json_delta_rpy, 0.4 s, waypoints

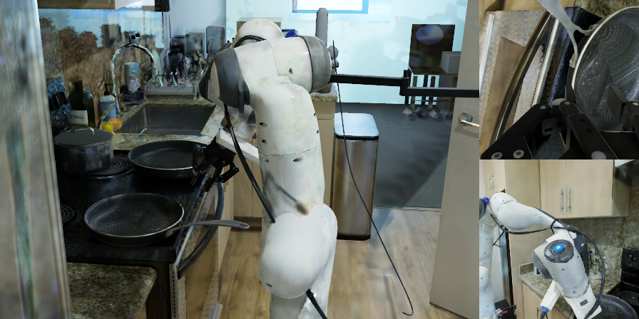R 479 302 196, -17 50 -85, -31 79 53, 39. Camera -982 -54 813, 93 16 -34, 17 -99 0

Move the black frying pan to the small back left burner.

{"arm": {"position": {"x": 18.0, "y": 55.5, "z": -93.7}, "rotation": {"roll": -0.3, "pitch": 0.9, "yaw": -2.7}, "grip": 0.45}}
